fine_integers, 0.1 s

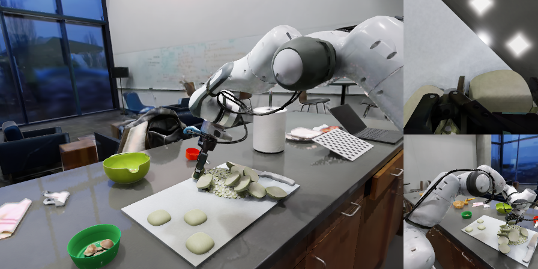R 735 -53 29, 12 40 -91, 72 -67 -19, 78. Camera 51 507 429, 73 -64 -26, -67 -74 -4
73474,-5287,2934,-25747,-10676,-3828,7842

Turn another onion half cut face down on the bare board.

73326,-5263,2993,-25730,-10710,-4022,4846
